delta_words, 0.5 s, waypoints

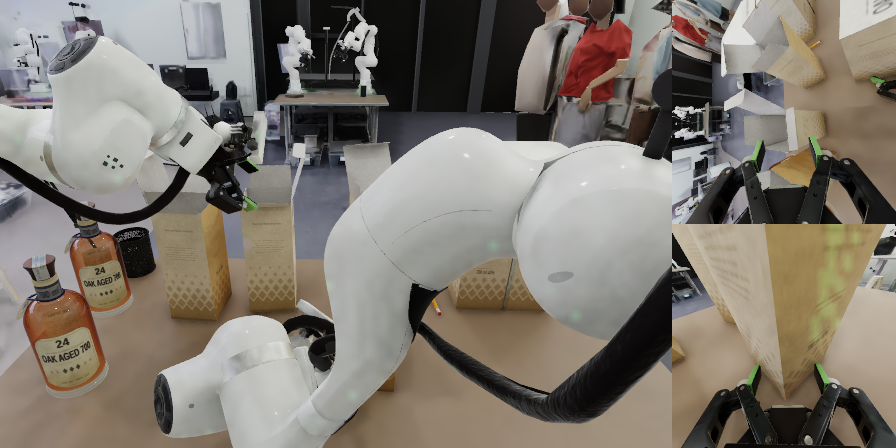R 30 552 569, 67 42 61, 67 -1 -74, 81. L -149 276 719, 44 69 57, 5 62 -78, 68. Camera 580, 0 43 90, 100 0 0

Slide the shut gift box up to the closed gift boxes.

R right 103 away 25 ccw 2 close 1 L right 18 down 27 away 24 tipaway 0 close 1
